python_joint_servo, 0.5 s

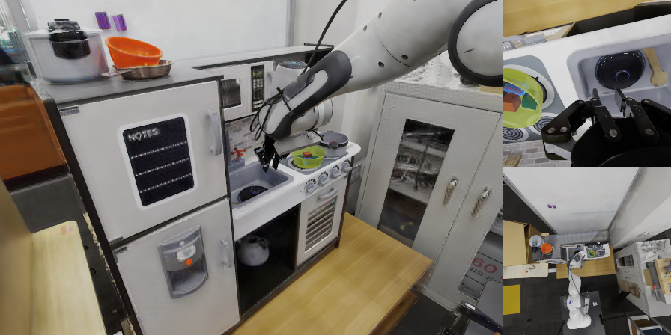R joints 1 41 -9 -89 6 147 3, 774 -96 41, 30 -6 -95, 22 98 1, 32. Camera 221 457 469, 67 -57 -48, -66 -75 -3
arm.servo_j([0.011, 0.723, -0.156, -1.558, 0.109, 2.563, 0.048])
arm.gripper.move(0.032)

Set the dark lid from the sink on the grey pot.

arm.servo_j([0.053, 0.750, -0.154, -1.577, 0.092, 2.623, 0.071])
arm.gripper.move(0.031)
